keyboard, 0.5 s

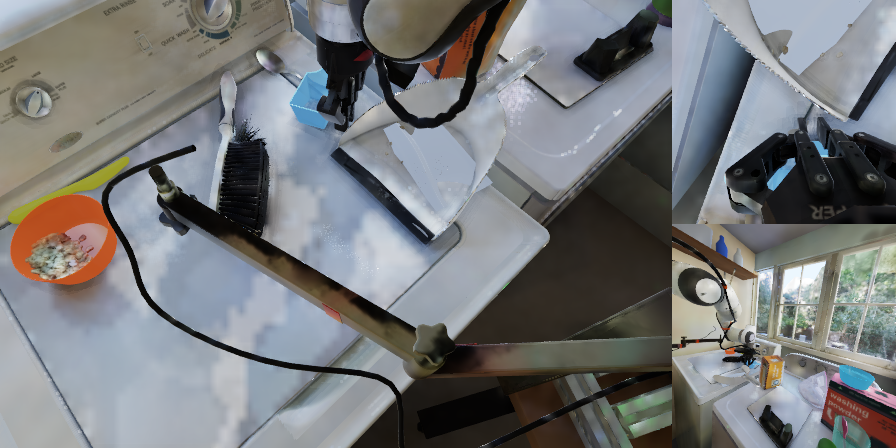R 15 510 442, 1 100 -2, -39 -2 -92, 16. Camera 533, 0 89 46, 100 0 0

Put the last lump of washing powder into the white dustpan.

> s1
